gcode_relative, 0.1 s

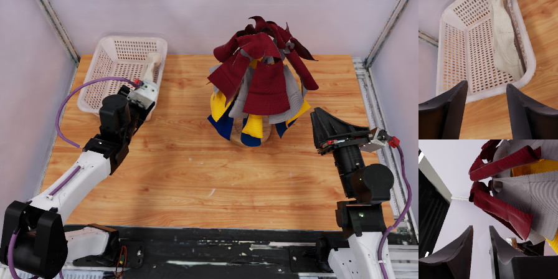R 259 -233 349, 94 21 26, 23 15 -96, 19. L 395 257 208, 96 -2 -29, -18 -82 -54, 47. Camera -161 -6 962, 50 3 -87, 3 -100 -2

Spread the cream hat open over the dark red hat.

T1 G91 G1 X0.0 Y0.0 Z0.0 A0.0 B0.0 C0.0 S20.0
T2 G91 G1 X8.9 Y0.1 Z-7.8 A-2.5 B1.2 C0.9 S48.2
